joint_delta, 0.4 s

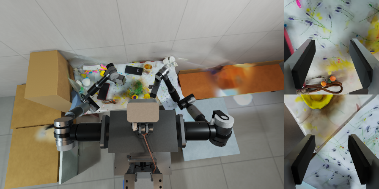R joints 134 -98 -120 -101 24 141 -23, 327 -102 136, 1 0 -100, 94 -35 1, 32. L joints -116 -88 140 -115 -27 128 -45, 413 204 107, 0 0 -100, -33 -94 0, 32. Camera -40 8 1227, 30 -1 -95, -1 -100 0

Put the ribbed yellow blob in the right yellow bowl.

done
